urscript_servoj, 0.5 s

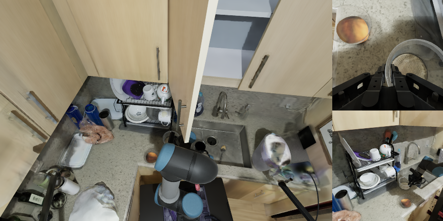R joints -196 -82 143 -153 -62 -98, 417 140 78, 17 45 -88, 98 -17 10, 11. Camera -156 133 1300, 60 4 -80, 6 -100 0
servoj([-3.4285, -1.4307, 2.4907, -2.6713, -1.0738, -1.7019])
rq_move(223)

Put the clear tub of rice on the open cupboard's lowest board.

servoj([-3.4616, -1.5298, 2.5733, -2.6369, -1.0735, -1.7392])
rq_move(254)
